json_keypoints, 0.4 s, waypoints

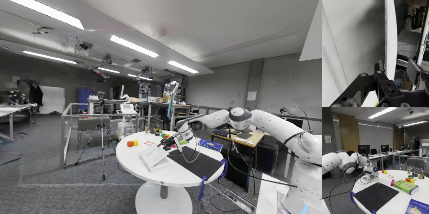R 812 243 109, 40 76 -52, 15 50 85, 42. Camera 149 871 547, 74 -67 -7, -67 -74 8
{"arm": {"points": [764.2, 151.9, 171.2, 807.3, 226.9, 82.4, 816.9, 258.3, 135.5]}}

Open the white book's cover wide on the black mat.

{"arm": {"points": [769.3, 182.5, 212.0, 815.9, 256.1, 128.8, 818.2, 269.1, 144.0]}}
